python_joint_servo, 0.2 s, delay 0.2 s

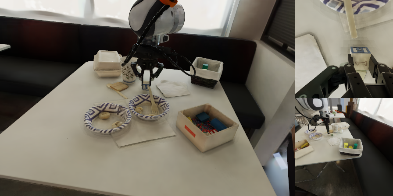R joints -6 46 -10 -93 9 138 37, 664 -167 49, -1 0 -100, 84 54 -1, 30. Camera 312 409 397, 43 -73 -53, -84 -54 6
arm.servo_j([-0.101, 0.801, -0.166, -1.621, 0.165, 2.405, 0.650])
arm.gripper.move(0.030)

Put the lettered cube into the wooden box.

arm.servo_j([-0.067, 0.480, -0.182, -1.975, 0.119, 2.448, 0.569])
arm.gripper.move(0.000)
